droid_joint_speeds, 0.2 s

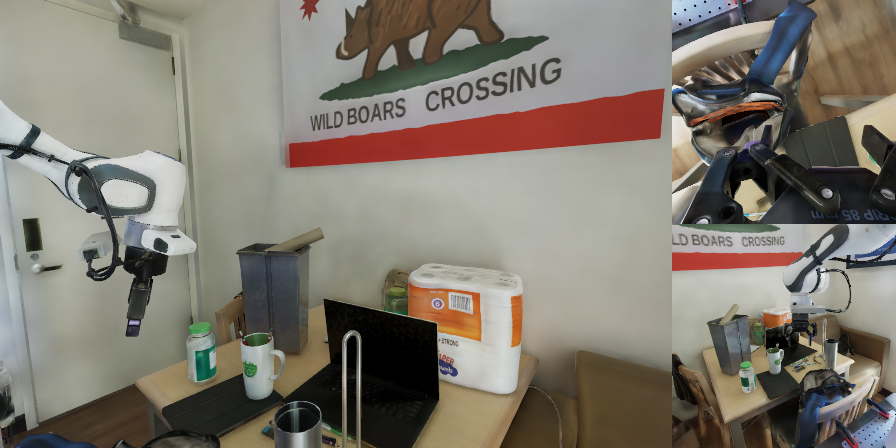R joints 2 -10 6 -133 12 114 23, 430 108 300, -18 18 -97, 40 91 9, 88. Camera 218 -619 569, 75 65 -11, 66 -75 -2

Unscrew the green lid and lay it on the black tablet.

[0.06, 0.15, 0.10, 0.15, -0.11, 0.11, 0.38, 0.00]
